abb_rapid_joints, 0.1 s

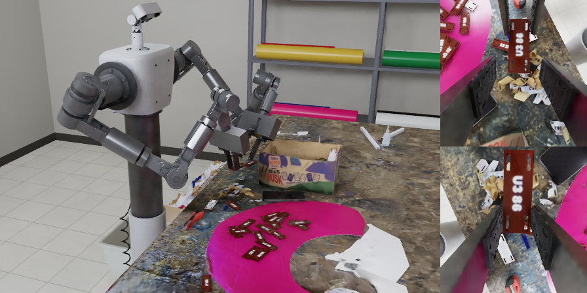R joints 148 -105 -114 -88 33 128 -18, 392 -7 148, 9 29 -95, 93 -36 -2, 27. L joints -131 -92 133 -103 -62 106 39, 421 60 170, -22 -53 -82, -92 38 0, 43. Camera 938 -1680 868, -32 88 -34, 94 34 0
T_ROB_R: MoveAbsJ [147.7,-104.9,-114.1,-88.0,32.8,127.9,-17.9], vmax, fine, tool0;
T_ROB_R: g_MoveTo 27.2;
T_ROB_L: MoveAbsJ [-130.6,-92.5,133.2,-102.6,-62.0,105.6,38.7], vmax, fine, tool0;
T_ROB_L: g_MoveTo 43.1;

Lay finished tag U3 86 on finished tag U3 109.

T_ROB_R: g_MoveTo 16.1;
T_ROB_L: MoveAbsJ [-128.4,-92.8,134.5,-102.9,-59.6,103.8,39.6], vmax, fine, tool0;
T_ROB_L: g_MoveTo 43.7;
